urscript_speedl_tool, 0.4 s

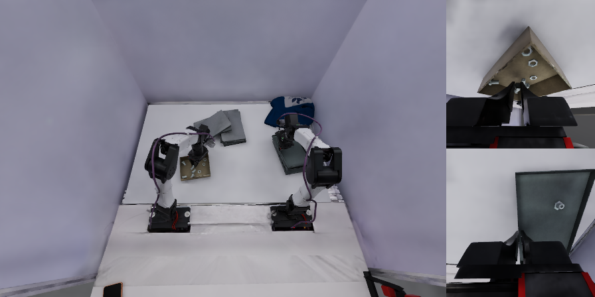R 332 900 521, -6 94 34, 98 -1 19, 6. L -161 934 434, -4 100 -6, 81 0 -58, 15. Camera 969, 0 87 50, 100 0 0

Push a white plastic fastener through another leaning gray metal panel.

speedl(in_tool([0.007, -0.001, -0.031, 0.00, 0.00, 0.00]), a=5) # right
rq_move(205) # right
speedl(in_tool([-0.037, -0.060, -0.072, 0.00, 0.07, -0.32]), a=5) # left
rq_move(255) # left
